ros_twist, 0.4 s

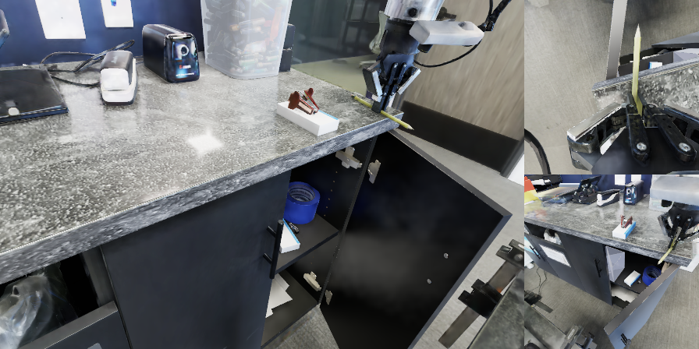R 693 -236 393, 1 0 -100, 20 98 0, 6. Camera 353 344 612, 64 -52 -56, -58 -81 9

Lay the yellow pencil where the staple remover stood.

twist: {linear: {x: -0.001, y: 0.000, z: 0.059}, angular: {x: 0.00, y: -0.01, z: 0.00}}
gripper: {position: 0.000}
